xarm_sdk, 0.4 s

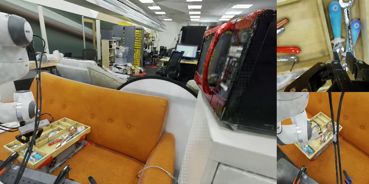R 385 292 201, -3 4 -100, -91 42 5, 18. Camera -134 -465 838, 92 19 -35, 22 -97 6
arm.set_servo_cartesian([385.0, 291.8, 201.4, 177.3, 1.1, -114.9])
arm.set_gripper_position(174)

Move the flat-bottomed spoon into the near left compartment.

arm.set_servo_cartesian([414.2, 302.8, 206.4, 176.8, -0.8, -135.1])
arm.set_gripper_position(181)
